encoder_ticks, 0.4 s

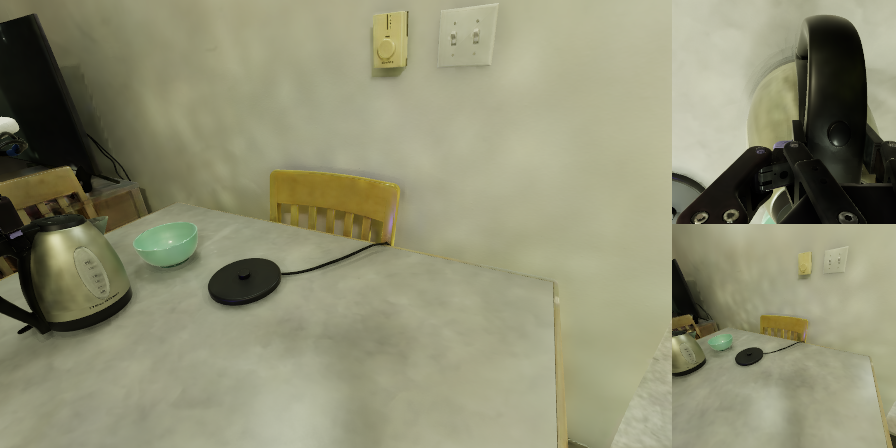R joints 33 2 0 -135 -4 141 35, 438 284 195, 7 1 -100, 1 100 1, 42. Camera 278 -465 443, 77 46 -45, 48 -87 -7
2426,2072,2051,515,1999,3657,2448,42

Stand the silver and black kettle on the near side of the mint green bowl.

2417,2074,2058,509,1990,3659,2454,1
